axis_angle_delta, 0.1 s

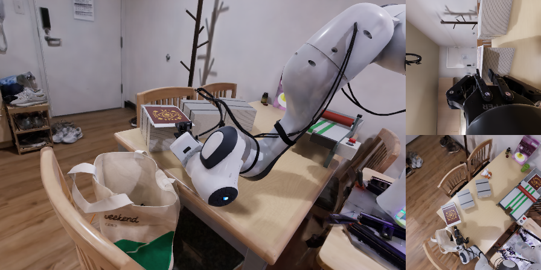R 651 357 126, 92 -39 0, 0 -1 -100, 31. Camera 152 821 439, 58 -70 -42, -71 -68 15

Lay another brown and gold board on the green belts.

position: -0.1 0.0 0.2; gripper: 3.0
